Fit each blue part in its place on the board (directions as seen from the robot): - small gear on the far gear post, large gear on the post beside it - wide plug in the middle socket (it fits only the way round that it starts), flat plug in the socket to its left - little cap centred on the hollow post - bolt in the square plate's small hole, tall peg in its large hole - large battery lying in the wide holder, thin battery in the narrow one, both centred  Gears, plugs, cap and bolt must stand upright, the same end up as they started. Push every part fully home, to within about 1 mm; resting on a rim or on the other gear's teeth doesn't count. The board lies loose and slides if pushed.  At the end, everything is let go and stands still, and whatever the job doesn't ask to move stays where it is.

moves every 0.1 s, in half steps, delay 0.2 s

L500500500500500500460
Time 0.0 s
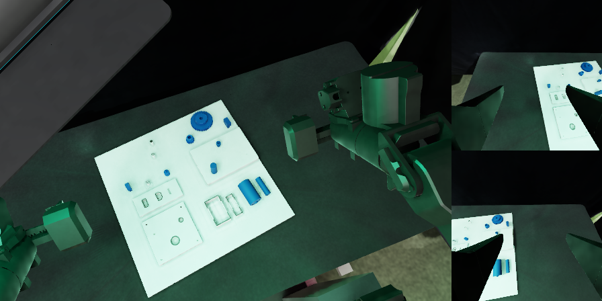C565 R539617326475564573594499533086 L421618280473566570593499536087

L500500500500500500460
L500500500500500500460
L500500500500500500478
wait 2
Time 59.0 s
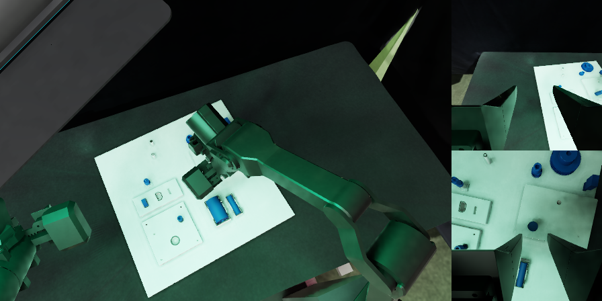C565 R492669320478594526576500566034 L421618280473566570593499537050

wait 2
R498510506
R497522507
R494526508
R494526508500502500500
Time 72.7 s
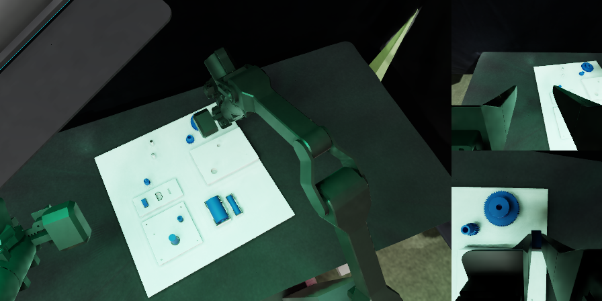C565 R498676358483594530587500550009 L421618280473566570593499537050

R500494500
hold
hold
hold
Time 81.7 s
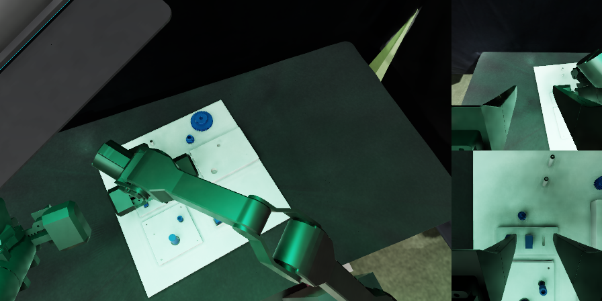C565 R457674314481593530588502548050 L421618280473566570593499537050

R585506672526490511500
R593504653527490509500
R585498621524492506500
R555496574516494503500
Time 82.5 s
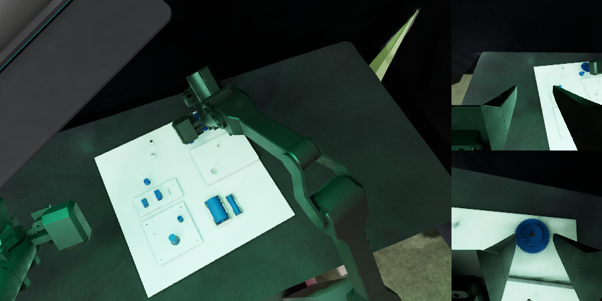C565 R481676360468582547582500557050 L421618280473566570593499537050

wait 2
R496508505
R494516508
R495514507
R498514506500500500493
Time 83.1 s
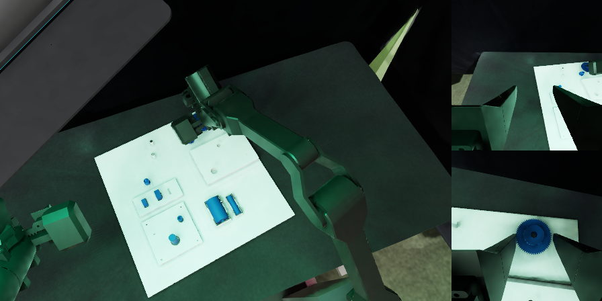C565 R481677361468582547582500557050 L421618280473566570593499537050

R495512507500500500493
R498514506
R498506504
hold
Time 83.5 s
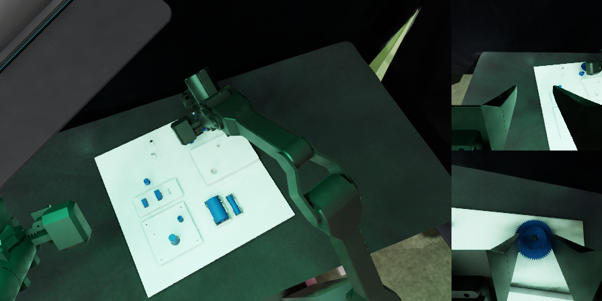C565 R480680362468582547582500557043 L421618280473566570593499537050

R497500501502500501460
R497500501502500501460
R501504498500500500470
R501500498500500500472
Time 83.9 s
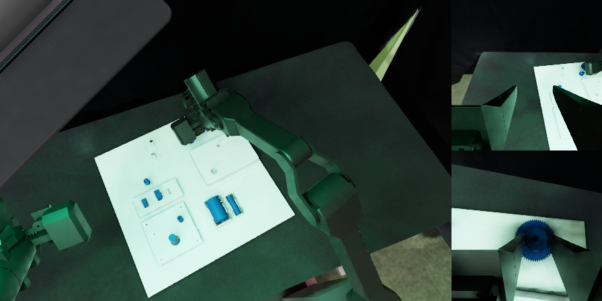C565 R479680362467582548582500557028 L421618280473566570593499537050

R500494500500500500472
R500486500500500500472
R500476500
R500468500
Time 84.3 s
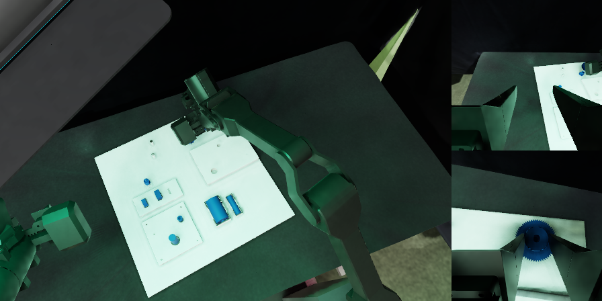C565 R480680362468582547582500557028 L421618280473566570593499537050

R500478500
R500480500
R500480500
R500484500
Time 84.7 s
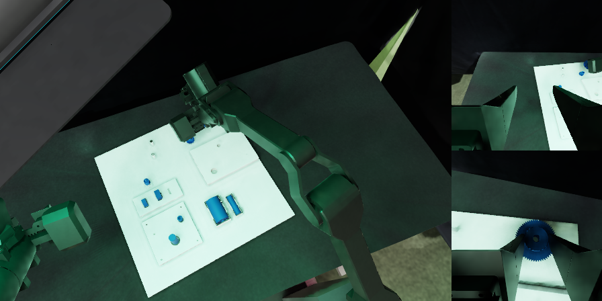C565 R480676362468582547582500557028 L421618280473566570593499537050

R500492500
hold
hold
hold
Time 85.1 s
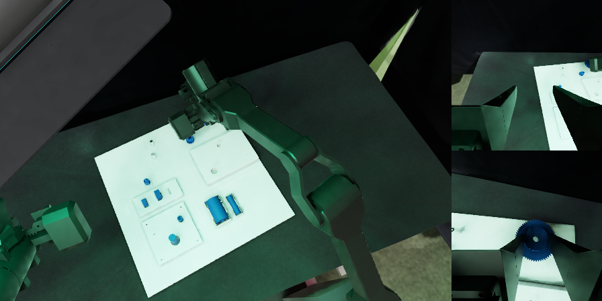C565 R480673362468582547582500557028 L421618280473566570593499537050

hold
R458498471500492500490
R369498400500476500490
R304496333499462502490
R333496341499466502490
R427498423500484500490
R491500490
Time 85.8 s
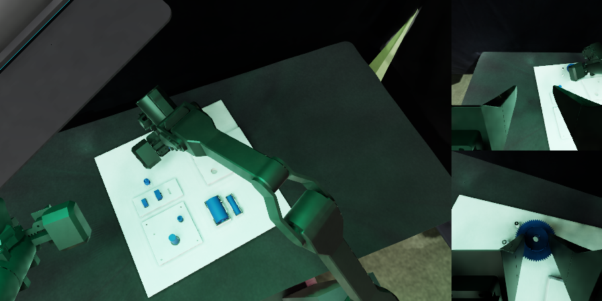C565 R453673340459582540571500571028 L421618280473566570593499537050

R505500509
hold
hold
hold
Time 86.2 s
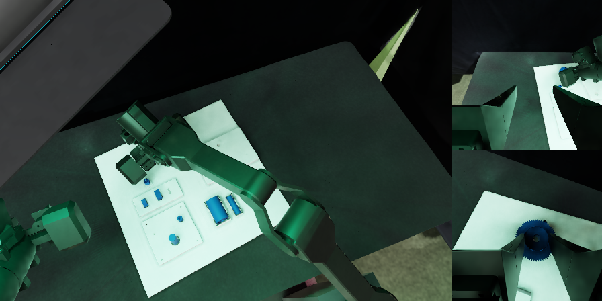C565 R449673335458582539568500573028 L421618280473566570593499537050

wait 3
R500502500
R500510500
R501508498
R500506500
R500508500
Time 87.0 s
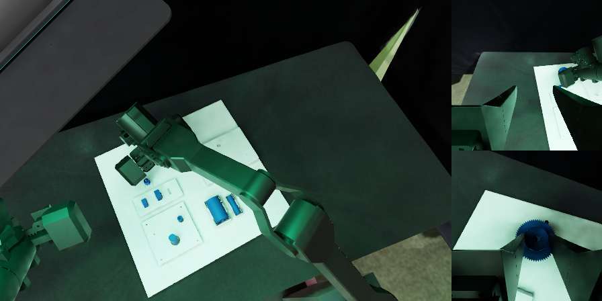C565 R448674335458582539568500573028 L421618280473566570593499537050

R500506500
R501508498
R500506500
R500510500
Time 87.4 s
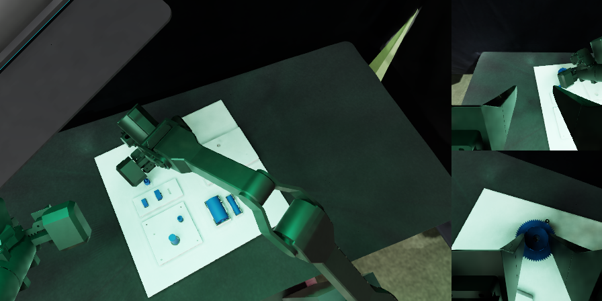C565 R448675335458582539568500573028 L421618280473566570593499537050

R500510500
R500508500
hold
hold
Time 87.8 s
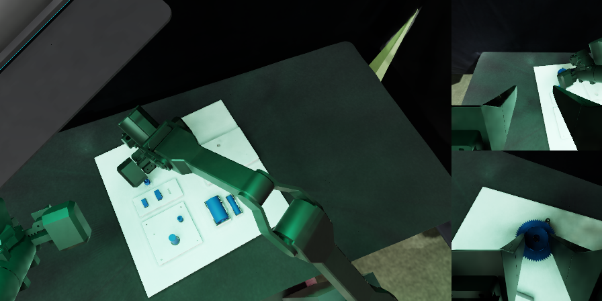C565 R448676335458582539568500573028 L421618280473566570593499537050

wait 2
R499502497
R500506500
R500508500
R500508500
R500510500
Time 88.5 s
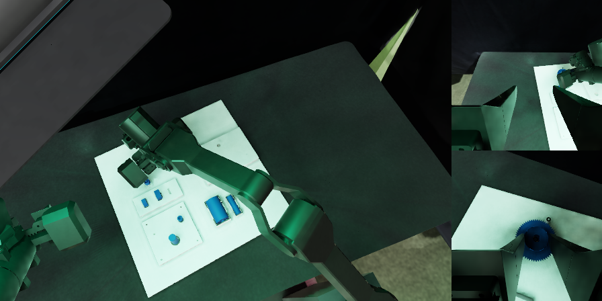C565 R448677335458582539568500573028 L421618280473566570593499537050

R500508500
R501512498
R501512498
R501510498
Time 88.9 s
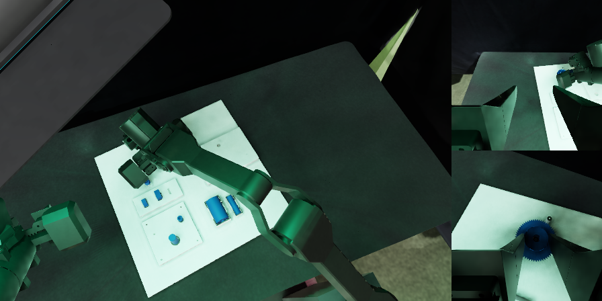C565 R448679335458582539568500573028 L421618280473566570593499537050

R500510500
R502508501
R500510500
R501508498
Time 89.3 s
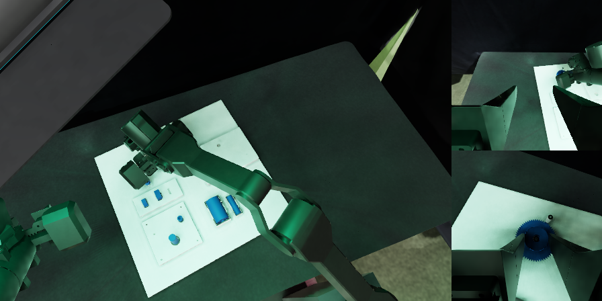C565 R448680335458582539568500573028 L421618280473566570593499537050

hold
R501506498
R502504501
hold
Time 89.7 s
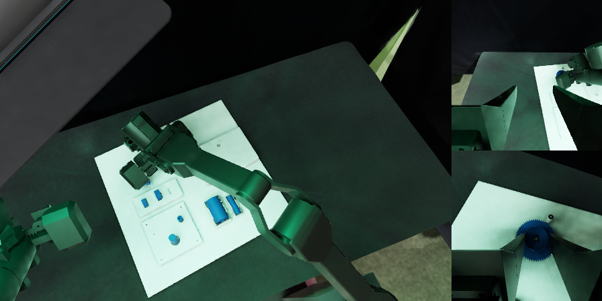C565 R448680335458582539568500573028 L421618280473566570593499537050

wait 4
R500498500498500499514
R500496500
R500496500500500500514
hold
hold
hold
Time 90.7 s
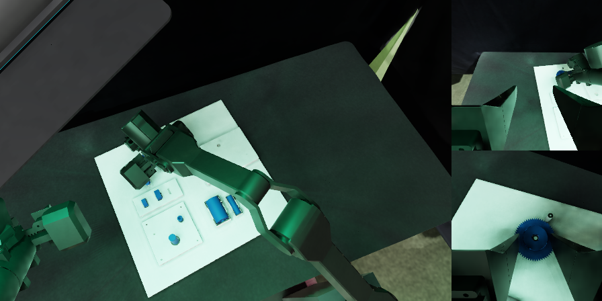C565 R449681335459582539569500573041 L421618280473566570593499537050

hold
R500490500
R500484500
R500476500
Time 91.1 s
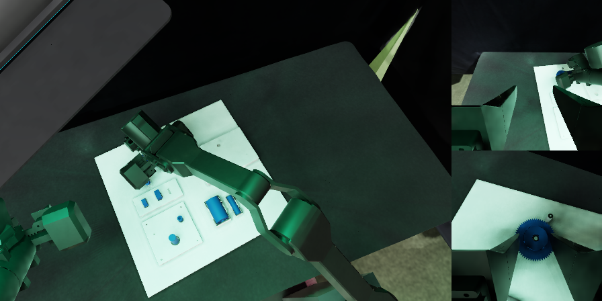C565 R449681335459582539569500573041 L421618280473566570593499537050

R503472499
R500478500
R500488500
hold
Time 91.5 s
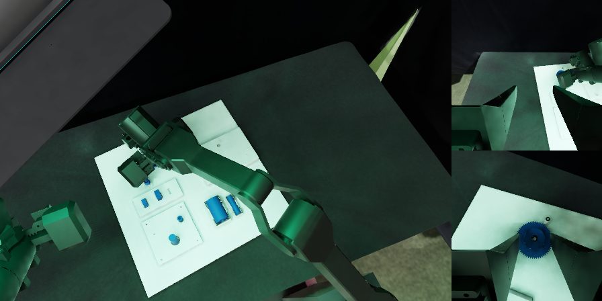C565 R449676335458582539569500573041 L421618280473566570593499537050

hold
hold
R509498508
R535502524501506503500
R567502542505512504500
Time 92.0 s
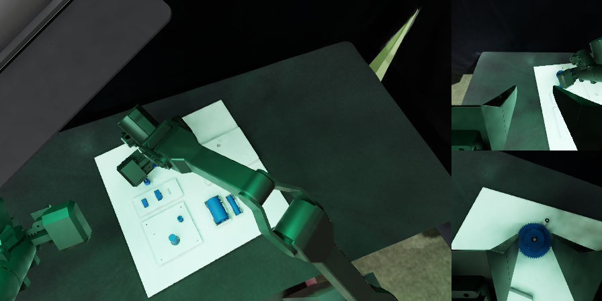C565 R449676335458582539569500573041 L421618280473566570593499537050

R592506548508516508500
R601506544508516508500
R591506532508512506500
R562504518506508502500
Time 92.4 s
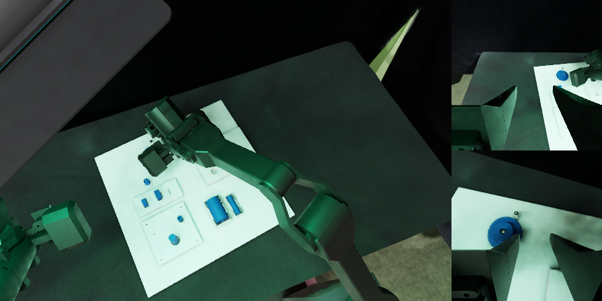C565 R463676342459579545574500567041 L421618280473566570593499537050

R525502507
hold
hold
hold
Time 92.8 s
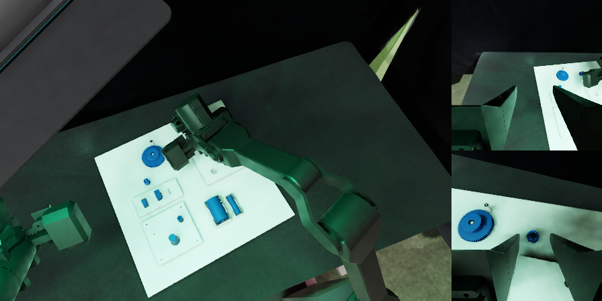C565 R474677346460577550578499563041 L421618280473566570593499537050

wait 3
R497504501499502502486
R497506503501506503486
R498512506501508503500
R497512503500506500505
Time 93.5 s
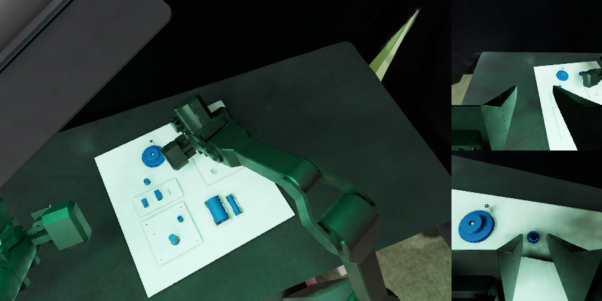C565 R473677346460576550578501562022 L421618280473566570593499537050

R498510506
R498508506
R498508506
R498508506
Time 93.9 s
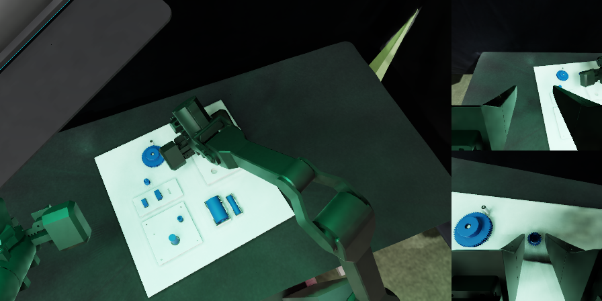C565 R473679347461576551580500560027 L421618280473566570593499537050

R497506503
R500506500500500500495
R500502500500500500495
R502502501500500500475
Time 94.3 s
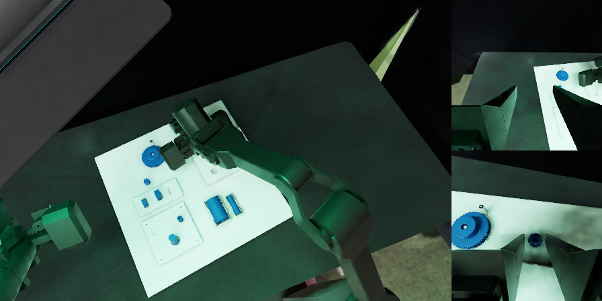C565 R472680347461576551580500560026 L421618280473566570593499537050

R500504500500500500479
R500502500500500500488
R500502500500500500489
R500492500500500500489
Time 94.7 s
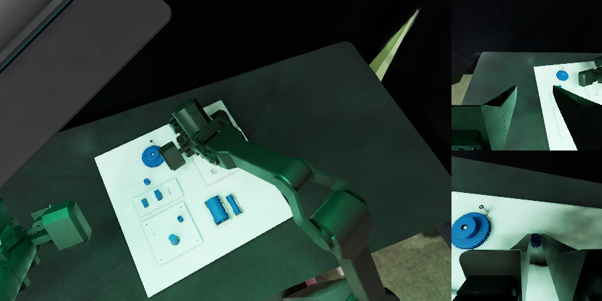C565 R472680347461576552580500560011 L421618280473566570593499537050

R503482499500500500489
R500484500
R499492502
hold
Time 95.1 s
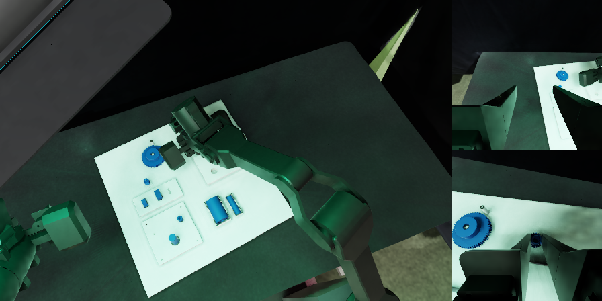C565 R472679347461576551580500560011 L421618280473566570593499537050

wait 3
R489498500500496500490
R462490497500486500490
R430482490500474500490
R408476480501466498490
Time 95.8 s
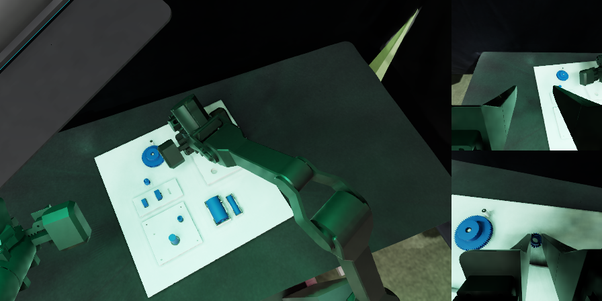C565 R469677348459576550578501562011 L421618280473566570593499537050

R408476476501466498490
R422480473500470500490
R450488480500480500490
R480496491500490500490
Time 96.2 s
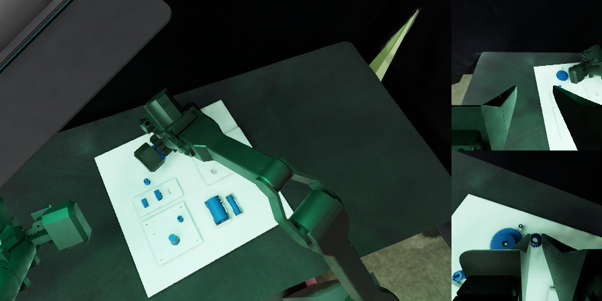C565 R454674344450577541564500577011 L421618280473566570593499537050

R494500498
R500500500
hold
hold
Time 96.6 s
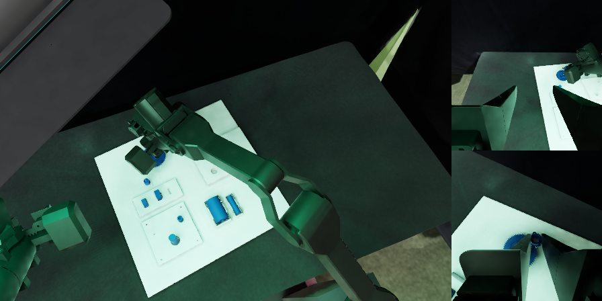C565 R449673342448577537559501581011 L421618280473566570593499537050

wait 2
R497500503500496500490
R493502506500492500490
R492500508500492500490
R495504507501492498490
R495502502
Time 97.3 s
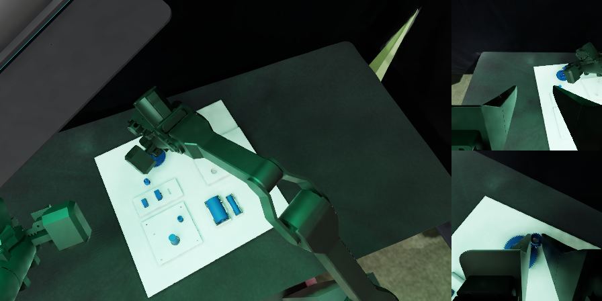C565 R448673343446576535555501583011 L421618280473566570593499537050

R496502505500496500490
R495502507500494500490
R493502506500492500490
R496504505498494499490
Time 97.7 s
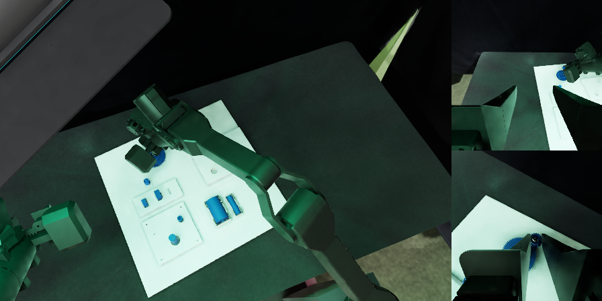C565 R447674344445577533552501585011 L421618280473566570593499537050

R497504503
R499504502
R497504501
R499508502
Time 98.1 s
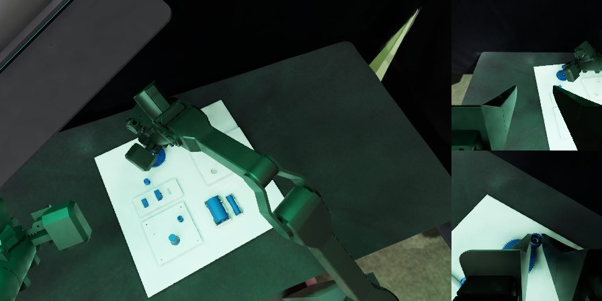C565 R446674344444577531549501587011 L421618280473566570593499537050

R500510500
R500510500
R500506500
hold
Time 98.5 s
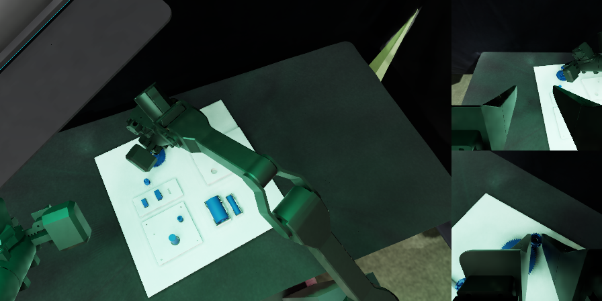C565 R446676344444577531549501587011 L421618280473566570593499537050

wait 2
R500504500
R500508500
R500506500
R500508500
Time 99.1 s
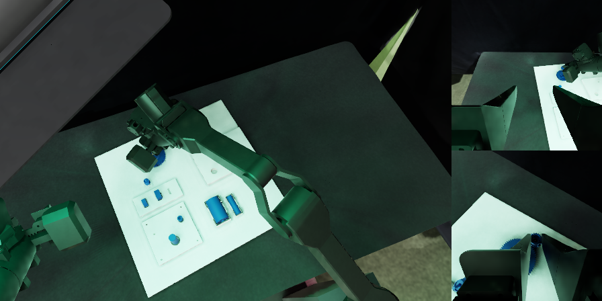C565 R446677344444577531549501587011 L421618280473566570593499537050

R500510500
R498508499
R500508500
R500508500
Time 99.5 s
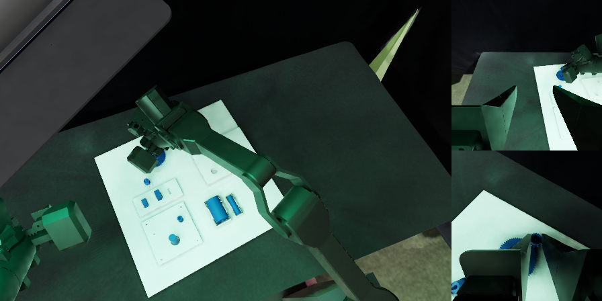C565 R446678344444577531549501587011 L421618280473566570593499537050

R500508500
R500508500
R500508500
R500508500
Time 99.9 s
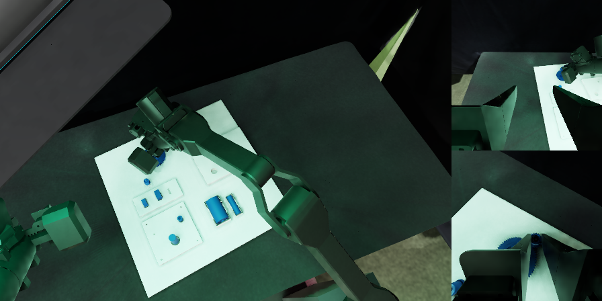C565 R446680344444577531549501587011 L421618280473566570593499537050

R500506500
hold
hold
hold
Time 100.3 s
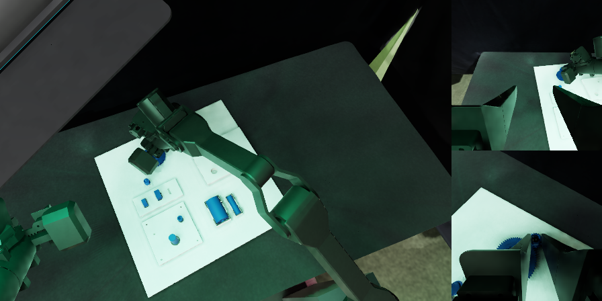C565 R446680345444577531549501587011 L421618280473566570593499537050

R501500498501500498514
R500496500
R500496500500498500513
R497496501
R499496502
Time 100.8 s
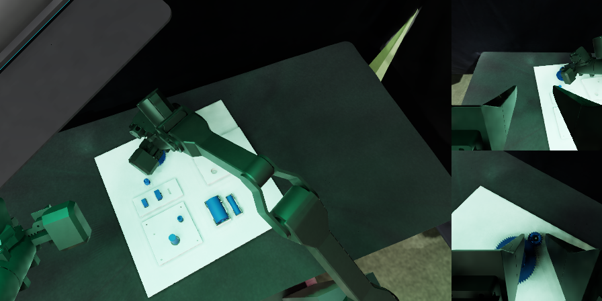C565 R446681344445577531549501587026 L421618280473566570593499537050

R499496502
hold
R502490501
R502484501
R500480500500500500525
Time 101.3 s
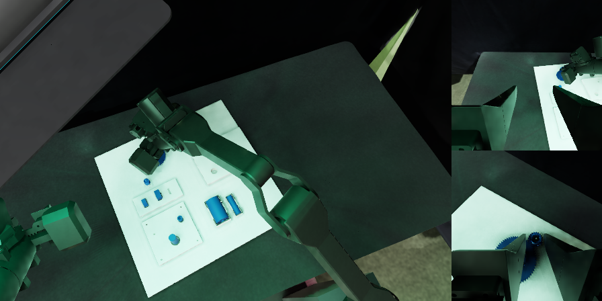C565 R446680344444577530549501587024 L421618280473566570593499537050

R498478499500500500525
R498484499502500501513
R498494499
hold
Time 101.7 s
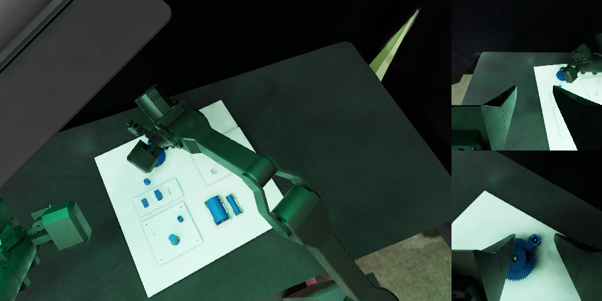C565 R446676344444577530549501587050 L421618280473566570593499537050

hold
hold
R506496502500502500500
R521476507500506500500
R543450516502510501500
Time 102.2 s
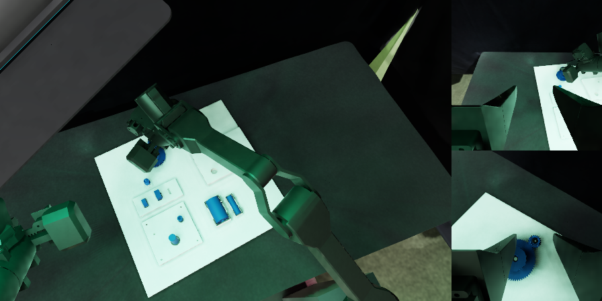C565 R446676344444577531549501587050 L421618280473566570593499537050

R570424526503516503500
R591404526503520503500
R611394520503524503500
R627388513505528504500
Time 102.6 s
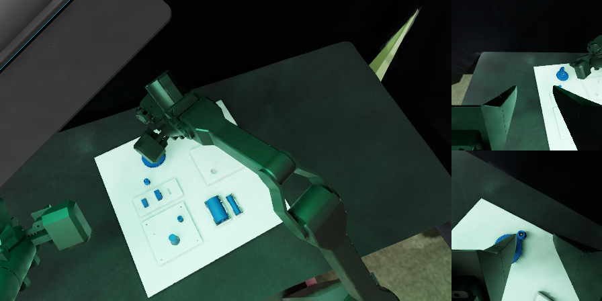C565 R458663349446576537557500582050 L421618280473566570593499537050

R641388502507530505500
R652392487507532505500
R657400474507532505500
R658412461507532505500
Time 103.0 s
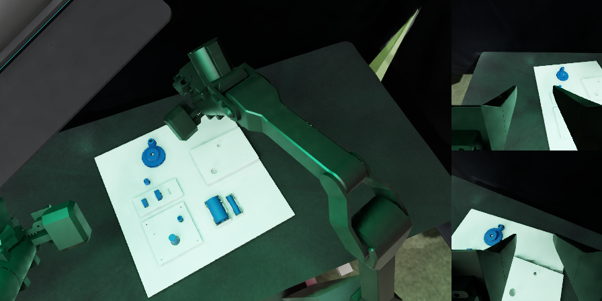C565 R482642350452573549570499571050 L421618280473566570593499537050

R650428449505532504500
R641442441505530504500
R625456436507528503500
R611470439507526503500
